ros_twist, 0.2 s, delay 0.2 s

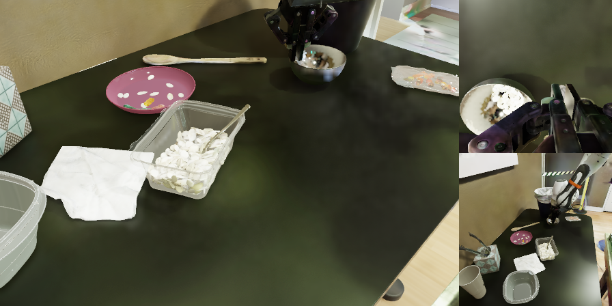R 528 -240 112, 14 -10 -99, 48 88 -2, 11. Camera 67 311 435, 60 -50 -62, -65 -76 -1

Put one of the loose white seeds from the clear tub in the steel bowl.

twist: {linear: {x: 0.004, y: -0.093, z: -0.004}, angular: {x: -0.02, y: -0.04, z: 0.00}}
gripper: {position: 0.000}
